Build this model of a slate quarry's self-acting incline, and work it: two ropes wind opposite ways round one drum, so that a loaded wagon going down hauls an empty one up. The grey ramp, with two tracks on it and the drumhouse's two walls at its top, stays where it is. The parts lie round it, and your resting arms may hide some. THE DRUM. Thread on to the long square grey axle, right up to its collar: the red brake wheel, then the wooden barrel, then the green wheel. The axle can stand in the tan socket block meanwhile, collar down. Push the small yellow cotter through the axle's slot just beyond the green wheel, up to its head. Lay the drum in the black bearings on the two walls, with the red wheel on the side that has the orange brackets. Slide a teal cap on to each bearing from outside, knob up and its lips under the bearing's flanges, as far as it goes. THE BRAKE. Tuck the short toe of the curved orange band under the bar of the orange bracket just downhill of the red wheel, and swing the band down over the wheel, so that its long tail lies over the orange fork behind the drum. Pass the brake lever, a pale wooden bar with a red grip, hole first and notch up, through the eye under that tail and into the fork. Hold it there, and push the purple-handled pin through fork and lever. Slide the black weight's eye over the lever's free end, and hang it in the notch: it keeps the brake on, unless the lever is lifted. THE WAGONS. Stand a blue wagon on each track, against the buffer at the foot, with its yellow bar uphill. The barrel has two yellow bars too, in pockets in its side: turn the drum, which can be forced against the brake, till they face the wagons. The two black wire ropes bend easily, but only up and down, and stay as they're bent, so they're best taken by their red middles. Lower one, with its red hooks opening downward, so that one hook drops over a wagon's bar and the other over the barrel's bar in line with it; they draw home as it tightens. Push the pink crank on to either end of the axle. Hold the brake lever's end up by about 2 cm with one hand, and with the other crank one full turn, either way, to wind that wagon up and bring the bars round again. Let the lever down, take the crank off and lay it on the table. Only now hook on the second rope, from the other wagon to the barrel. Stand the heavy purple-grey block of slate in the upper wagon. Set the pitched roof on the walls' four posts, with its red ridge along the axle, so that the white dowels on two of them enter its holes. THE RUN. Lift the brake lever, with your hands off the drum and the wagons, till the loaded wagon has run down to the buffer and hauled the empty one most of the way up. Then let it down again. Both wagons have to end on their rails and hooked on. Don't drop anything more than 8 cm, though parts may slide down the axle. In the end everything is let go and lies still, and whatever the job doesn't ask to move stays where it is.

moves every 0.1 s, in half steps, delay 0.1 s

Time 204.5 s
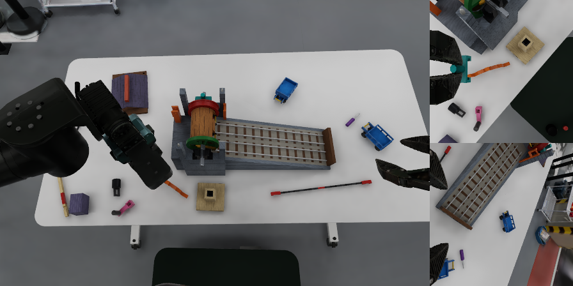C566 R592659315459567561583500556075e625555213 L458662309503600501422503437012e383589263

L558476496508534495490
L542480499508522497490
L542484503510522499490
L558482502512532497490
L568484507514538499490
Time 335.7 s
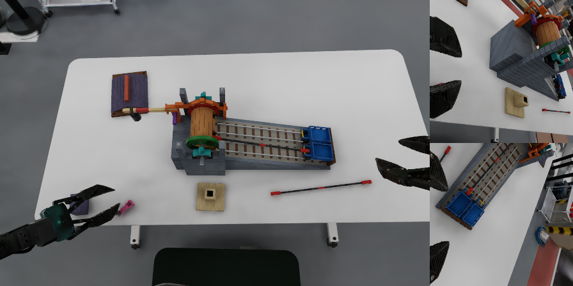C566 R592659315458567561583500556071e629578198 L429688295568553551536537414035e368586219

L484532475475480486500
L491522483485488491500
L495520488487488491500
L497520490485486489500
L497520488485486491500
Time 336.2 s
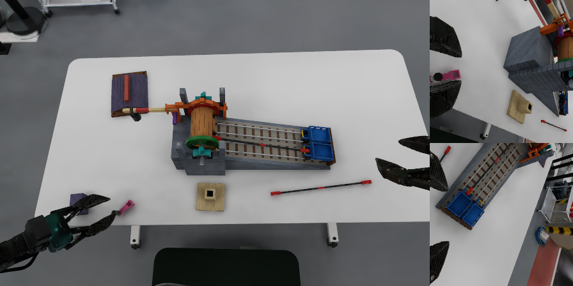C566 R592659315458567561583500556071e629578198 L426694291565555552551519416035e368587219

L499512492490492493500
L503512492492492493500
L502514496490490493500
L502516494488490493500
L504512496490492493500
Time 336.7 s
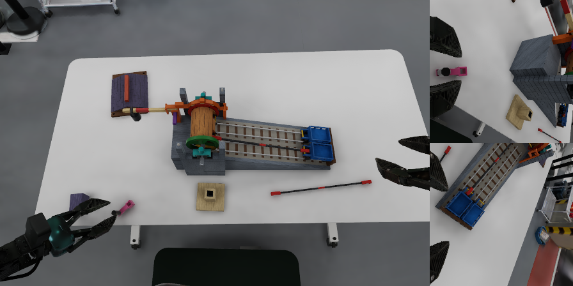C566 R592659315458567561583500556071e629578198 L425698290564556554561507421035e368589219

L506510496490492493500
L506506496494496496500
L506502496
L504502496
hold
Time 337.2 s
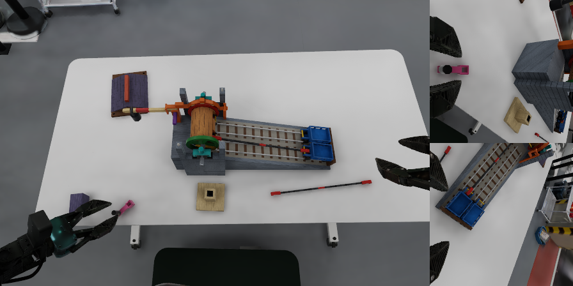C566 R592659315458567561583500556071e629578198 L425700290563556554565500424035e368591220

hold
L510514507
L517526513
L523528520
L523526522
L519522521
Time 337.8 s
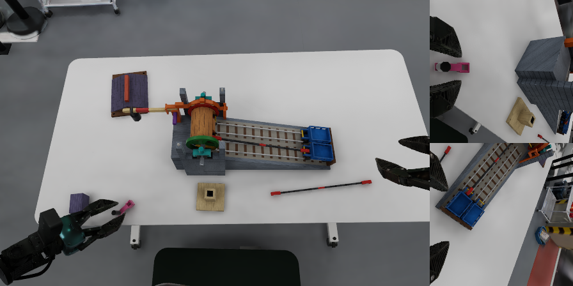C566 R592659315458567561583500556071e629578198 L428705291563556553565499424035e368595221

L515518517
L511514515
L511512513
L505506510502500500465
L502500506502500500465
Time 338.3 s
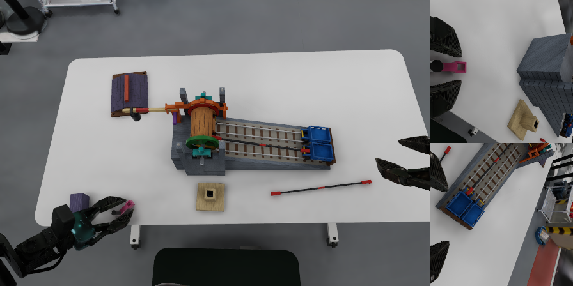C566 R592659315458567561583500556071e629578198 L432710294563556553565499424030e369601223

L500498504502500500475
L502498504500500500483
L502498502500500500483
L502498502500500500483
L500484502
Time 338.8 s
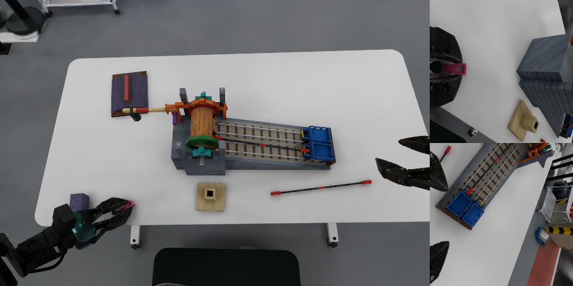C566 R592659315458567561583500556071e629578198 L432710295563556554565500424018e369601223

L500472502
L498458504
L500450502
L500456504
L500466502
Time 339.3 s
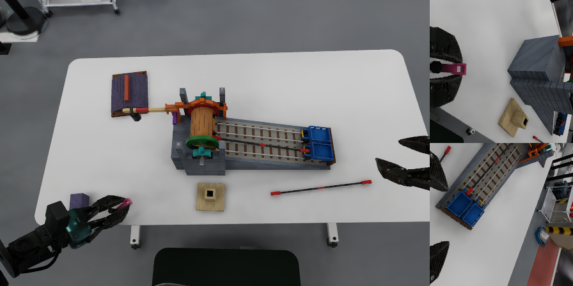C566 R592659315458567561583500556071e629578198 L432701295563556554565499424018e368594221

L500482502
L498494502
hold
hold
L508494505508504503490
L516490507514508505490
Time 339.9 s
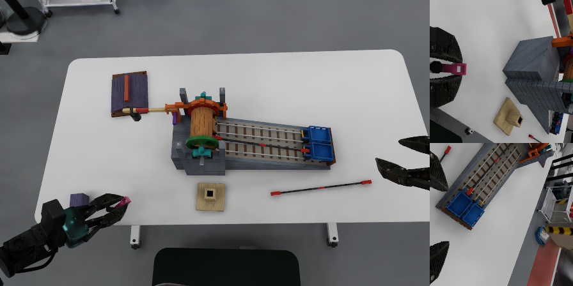C566 R592659315458567561583500556071e629578198 L432698295563556554564501424018e368591221

L527486510520512507490
L535480515525516510490
L541476515529518510490
L543474517531518510490
L543474515531516510490
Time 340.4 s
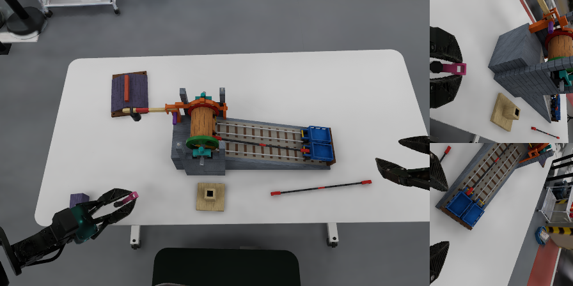C566 R592659315458567561583500556071e629578198 L439694298566550557553523419018e368594222

L543474515531516510490
L541476513531516510490
L539476515531516510490
L539476513531516510490
L539474513533514508490
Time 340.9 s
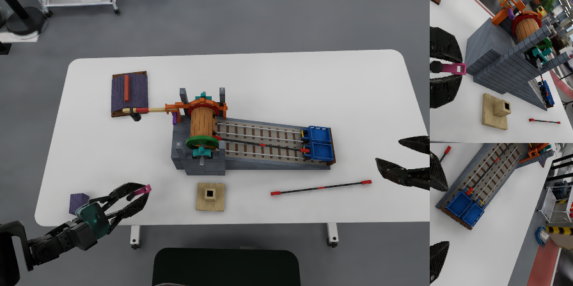C566 R592659315458567561583500556071e629578198 L449688301570540560538551423018e369597224

L539474513533514508490
L539474511531514510490
L539472511533514512490
L539470509533512512490
L537470509533510512490
